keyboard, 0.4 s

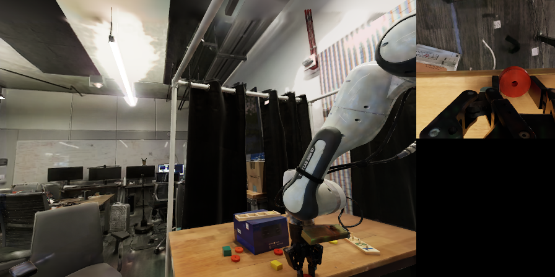R 302 380 605, 0 100 1, -97 0 -23, 36. Camera 392, 1 -14 99, 100 4 0

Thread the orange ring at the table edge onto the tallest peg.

> d20 r53 w18 x36
